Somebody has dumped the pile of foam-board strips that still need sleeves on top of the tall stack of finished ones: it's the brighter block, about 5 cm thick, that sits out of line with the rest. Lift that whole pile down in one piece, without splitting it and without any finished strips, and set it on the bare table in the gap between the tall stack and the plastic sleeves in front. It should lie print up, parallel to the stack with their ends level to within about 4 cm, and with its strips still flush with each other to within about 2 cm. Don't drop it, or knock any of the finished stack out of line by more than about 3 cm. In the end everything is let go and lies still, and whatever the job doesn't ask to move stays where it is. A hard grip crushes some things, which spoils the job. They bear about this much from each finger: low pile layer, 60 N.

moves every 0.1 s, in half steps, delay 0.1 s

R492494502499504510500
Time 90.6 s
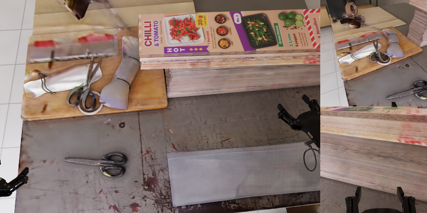C567 R594682332466528590594500535070e592708209 L410681286522559578596501472070e424683171

R486488503499506522500
R470474506500512542500
R459464510499518558500
R449456511498518566500e374498531
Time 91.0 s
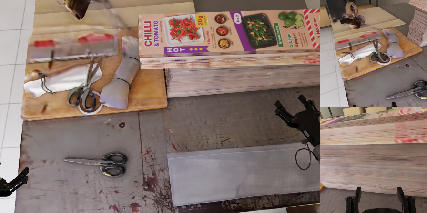C567 R589679333468521592593526526070e581708211 L410681286522559578596501472070e424683171

R449452511498520568500e405492509
R447456511498520568500
R443462509498518568500
R444468507496520572500
